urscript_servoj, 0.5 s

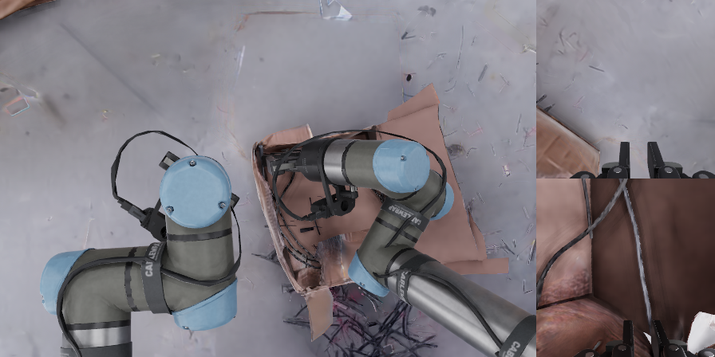R joints -45 -116 -112 0 105 -127, 534 69 130, 24 65 -72, -6 75 66, 18. L joints -102 -97 -95 -74 101 218, 525 190 252, 10 21 -97, 75 63 21, 18. Camera 464 15 1062, 4 8 -100, -27 -96 -8
servoj([-0.7866, -2.0280, -1.9515, -0.0057, 1.8345, -2.2131]) # right
rq_move(202) # right
servoj([-1.7796, -1.6918, -1.6548, -1.2955, 1.7666, 3.8093]) # left
rq_move(203) # left

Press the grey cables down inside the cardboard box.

servoj([-0.7862, -1.9823, -1.9714, -0.0437, 1.8345, -2.3121]) # right
rq_move(255) # right
